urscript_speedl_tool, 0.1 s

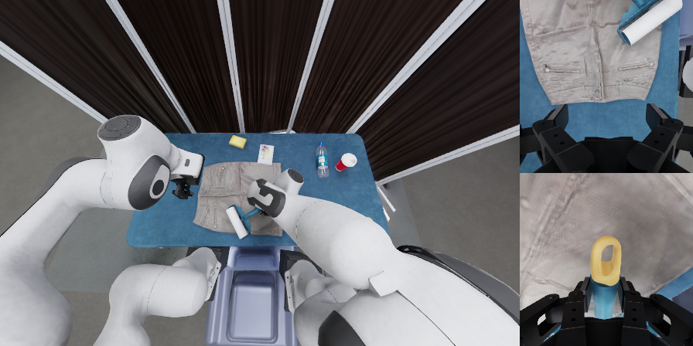R 8 803 98, -39 89 -25, 53 0 -84, 29. L -243 555 166, 1 100 -2, -9 -1 -100, 85. Camera 874, 1 94 35, 100 -1 0

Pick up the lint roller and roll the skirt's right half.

speedl(in_tool([-0.005, 0.000, -0.001, 0.00, 0.00, 0.00]), a=5) # right
rq_move(255) # right
speedl(in_tool([0.000, 0.000, 0.000, 0.00, 0.00, 0.00]), a=5) # left
rq_move(0) # left
